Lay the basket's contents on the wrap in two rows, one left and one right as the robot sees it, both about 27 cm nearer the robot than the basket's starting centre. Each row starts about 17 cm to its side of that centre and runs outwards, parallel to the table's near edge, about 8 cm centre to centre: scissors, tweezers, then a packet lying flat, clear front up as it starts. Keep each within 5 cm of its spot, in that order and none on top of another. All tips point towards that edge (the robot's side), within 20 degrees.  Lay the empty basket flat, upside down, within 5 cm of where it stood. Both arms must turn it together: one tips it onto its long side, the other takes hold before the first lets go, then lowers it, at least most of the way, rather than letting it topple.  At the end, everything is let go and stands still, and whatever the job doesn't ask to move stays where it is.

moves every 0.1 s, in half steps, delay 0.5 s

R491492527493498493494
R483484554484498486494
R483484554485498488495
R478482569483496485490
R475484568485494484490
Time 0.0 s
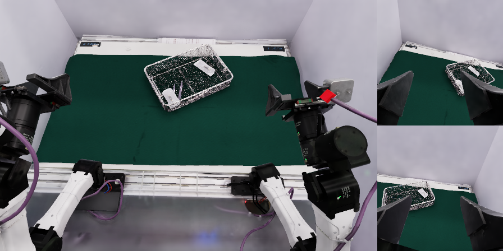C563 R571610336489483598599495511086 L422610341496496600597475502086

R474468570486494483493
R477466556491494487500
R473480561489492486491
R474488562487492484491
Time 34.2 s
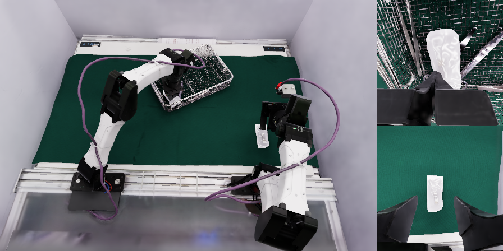C563 R588687352507569572600493497064 L488713394476595522592514537000

L511410514518502484514
L511406514519502481508
L511432514511502481524
L511466514505502482515
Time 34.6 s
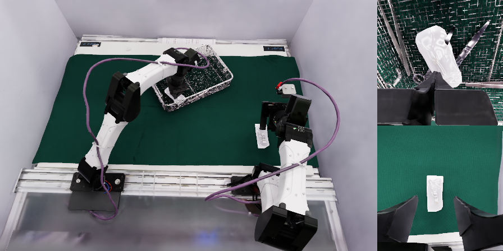C563 R588687352507569572600493497064 L493712396479594525593511536000

L513496513499500484534
L517506511496502483521
L515512512496500483515
L510512512496500486500
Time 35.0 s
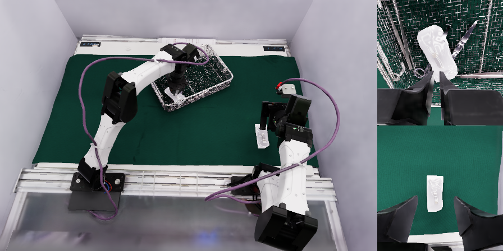C563 R588687352507569572600493497064 L494705397483594530593505536011

L506516513494500487520
L505520511494500487520
L506526513494500487515
L506530513492500488500
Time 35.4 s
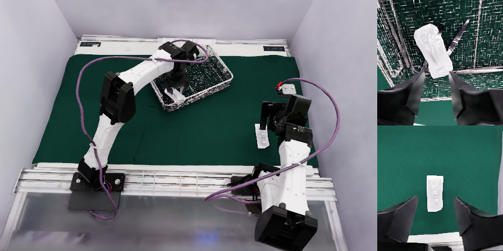C563 R588687352507569572600493497064 L496703397487594531593501536045

L507526510493500490500
L505522508495500492500
L504514509497500492500
L504512509497500492500
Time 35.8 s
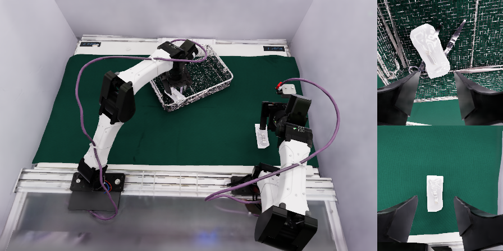C563 R588687352507569572600493497064 L496703398490595530593498536064

L504512509497500492500
L503510508496500493500
L500512507
L500510504
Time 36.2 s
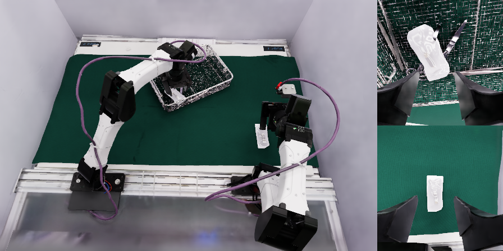C563 R588687352507569572600493497064 L497706398492596528593497536065

L501504502
hold
L503494501
L503494501
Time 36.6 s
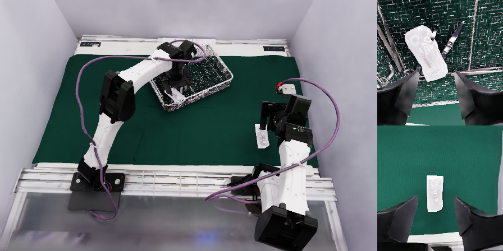C563 R588687352507569572600493497064 L497706399494596528593495537065

L501494502
L503494501
L501494502
L501494502
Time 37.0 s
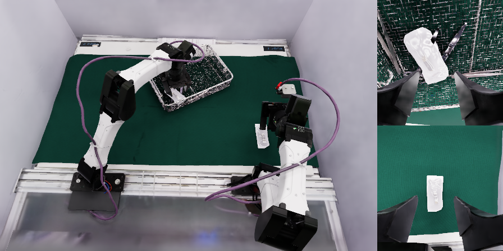C563 R588687352507569572600493497064 L497708399495596526593495537065

L501494502
L501494502
L497502499500488500500
L492508495498474501500
L488516493495460503500
L483522489492450505500
L481530489491454508500
L478536488491462508500
L479534490492474510500
L481530493494482509500
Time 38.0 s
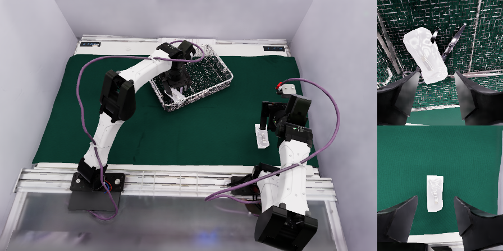C563 R588687352507569572600493497064 L497708399495596526591494540065

L481530493493488512500
L482530495495492510500
L483526496495492510500
L483524496497494509500
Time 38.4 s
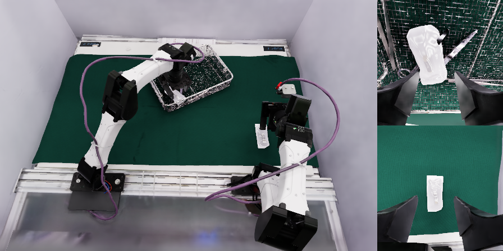C563 R588687352507569572600493497064 L497710399491597522583495556065

L484520498497494509500
L485518495495494508500
L485518495495494508500
L484518494495494508500
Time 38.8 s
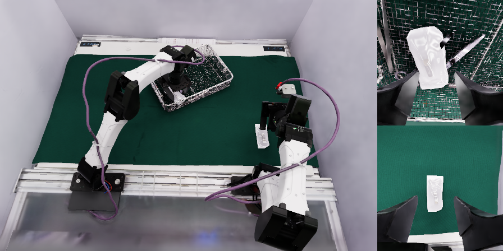C563 R588687352507569572600493497064 L497714398489597519581498559065

L485516495497494507500
L485516495497494507500
L485516495497496507500
L485516495497496507500
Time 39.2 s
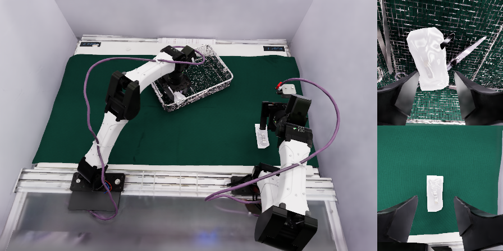C563 R588687352507569572600493497064 L497714398488597519581499559065

L485514495497498507500
L487514494497498507500
L488514496497500507500
L488514496497500507500
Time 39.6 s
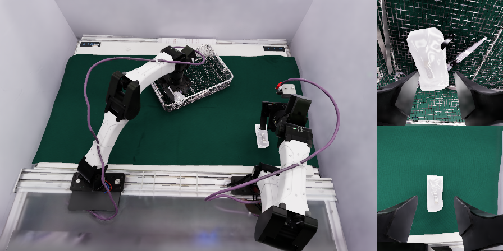C563 R588687352507569572600493497064 L497714398488597519580498560065

L490514495496500505500
L490514495496500505500
L491512494
L491512494
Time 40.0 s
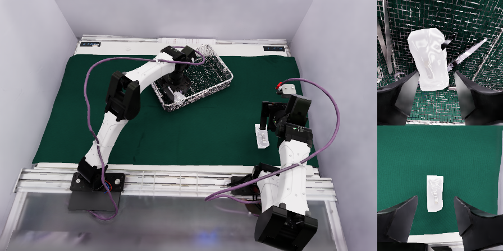C563 R588687352507569572600493497064 L496715398487597519579499561065

L492512495
L492512495
L492512495
L492512495
L492512495
L492512495
L492512495
L492512495496500505465
L492512495496500505465
L496512498497500502474
L501510502500500500481
L501510502500500500482
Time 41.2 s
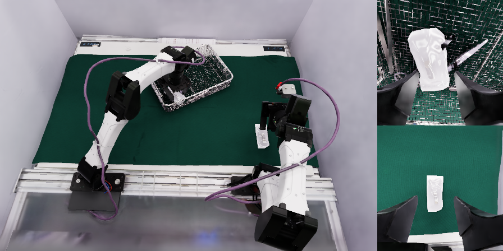C563 R588687352507569572600493497064 L496715398486597519579499561065

L501510502500500500482
L498494501502500499490
L498476501504500495490
L497454514509498492490
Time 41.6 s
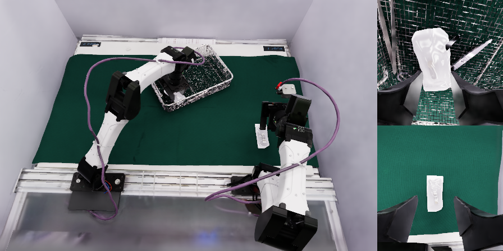C563 R588687352507569572600493497064 L495715398484597518579501561049

L494432528516496487490
L492408543521494484490
L492384558527492480490
L502386551526494478490
L514388541526498478490
L529394526524502478490
L535398520522504479490
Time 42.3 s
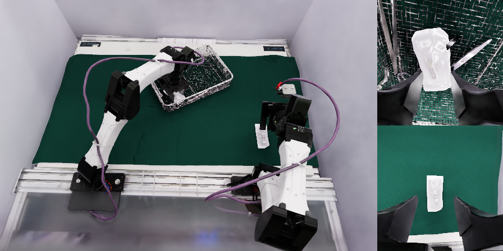C563 R588687352507569572600493497064 L494715398484597518578501562049

L535400518522504479490
L535400518522504479490
L533404517520504480490
L526422514515502483490
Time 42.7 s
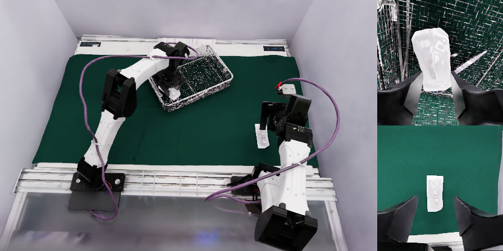C563 R588687352507569572600493497064 L489713403483597520575500566049

L520452506508502487490
L511488495
L505514490
L503520491494502502490
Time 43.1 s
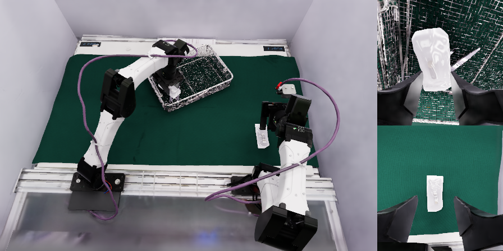C563 R588687352507569572600493497064 L489708404485596523575495566049

L502520492
L500520493
L498518494
L498518494
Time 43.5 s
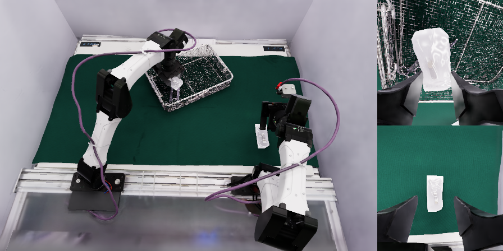C563 R588687352507569572600493497064 L492698407492595531575485565049

L498516497
L498516497
L498514497
L496514498
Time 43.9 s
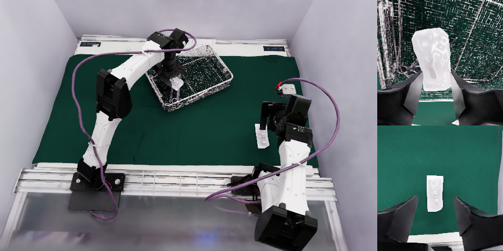C563 R588687352507569572600493497064 L493698406493595530575485565049

L497510499
L498506501
hold
hold
L499494503
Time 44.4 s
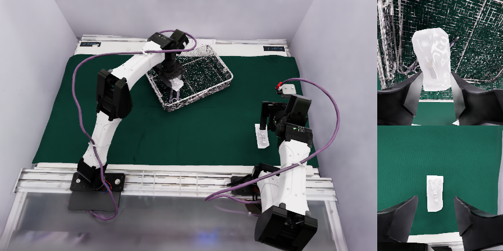C563 R588687352507569572600493497064 L493699406493595529575486565049

L500492504
L500492504
L500492504
L500492504
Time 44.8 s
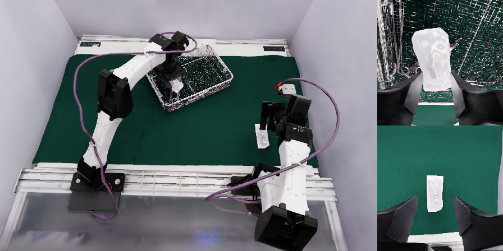C563 R588687352507569572600493497064 L492701405492596528575488565049

L500492504
L500492504
L502470503507500496490
L501448502510500493490
L488412500517502489490
L476374499523506488490
L450370492521510489490
L429386489519514492490
L411424484511516498490
L430462495504512500490
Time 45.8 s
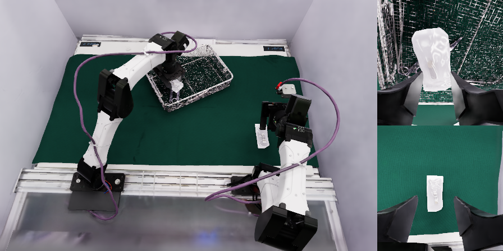C563 R588687352507569572600493497064 L492701405492596528575487564049

L435480492503516501490
L437484484503520501490
L421482470501524502490
L436470482506518498490
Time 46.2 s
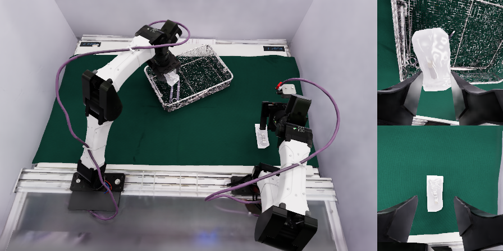C563 R588687352507569572600493497064 L487684403497593536578480559049

L435466485509518496490
L438478478509520499490
L427490464506522501490
L442490476506518498490
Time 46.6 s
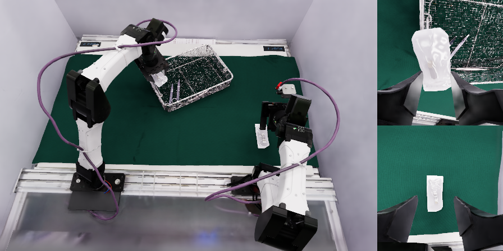C563 R588687352507569572600493497064 L476683399495594534583485553049

L443488478508518497490
L444492472509520499490
L432502458506522501490
L446498468507518500490
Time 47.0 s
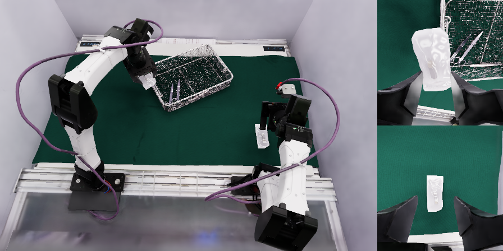C563 R588687352507569572600493497064 L465681395496594534588487546049

L450498471509518499490
L450506468509522499490
L441518453506524501490
L451512465507518500490
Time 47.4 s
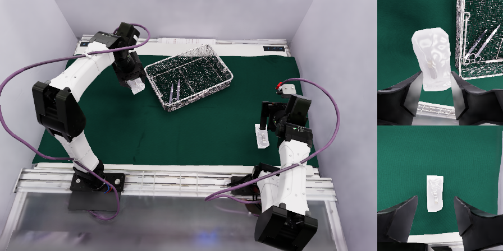C563 R588687352507569572600493497064 L455681389497594533592490539049

L457512466509518499490
L457518463509520499490
L448530450506522501490
L459522462507518500490
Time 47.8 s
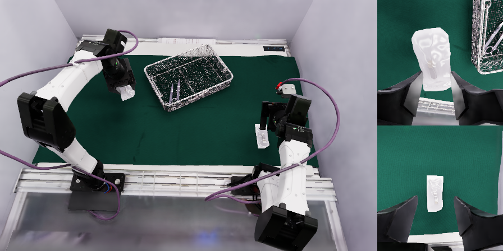C563 R588687352507569572600493497064 L446682381497594533595492530049

L465522465510520501490
L466530462510522501490
L459542448508524502490
L468532461507518500490
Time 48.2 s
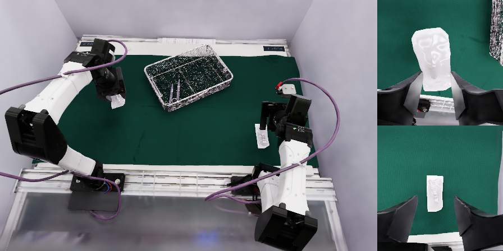C563 R588687352507569572600493497064 L437684373497594534597495523049

L475538469507520500490
L477548472506520501490
L475564461503520501490
L479574468500516500490
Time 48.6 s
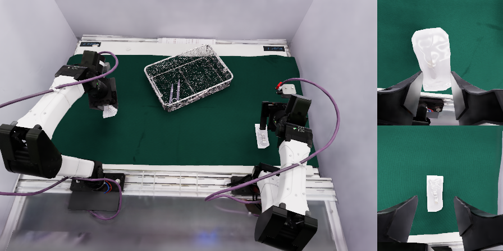C563 R588687352507569572600493497064 L431688365497594534599498514049

L490572488499514498490
L497568502498510497490
L501550509500506496490
L502544511501502494490
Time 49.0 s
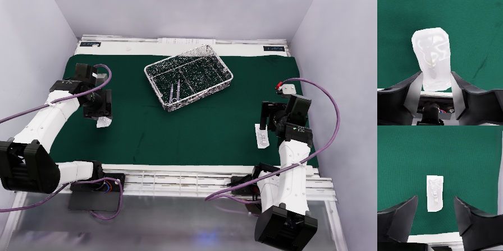C563 R588687352507569572600493497064 L425694357497594533600501505049

L503540512500500493490
L504544509498500494490
L504544507496500493490
L505534504498498494490
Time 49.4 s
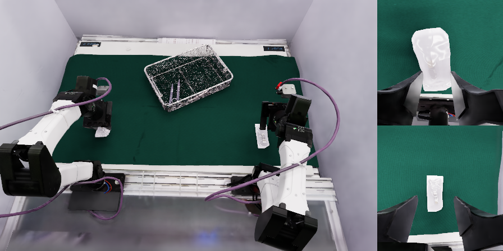C563 R588687352507569572600493497064 L423704352497596529600503499049

L505528504501498494490
L504528502501498494490
L504532500498498494490
L504534500497498495490
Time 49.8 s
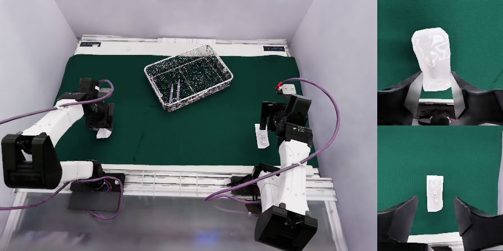C563 R588687352507569572600493497064 L422709353498596526600503498049

L504530500498498494490
L504524500500498493490
L504518500501498494490
L504516500501498494490
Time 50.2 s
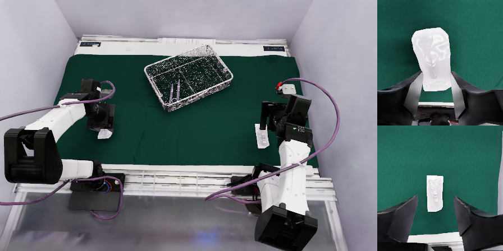C563 R588687352507569572600493497064 L422711354498597525600503497049

L503516498501498494490
L503514498501498494490
L503512498
L502508499
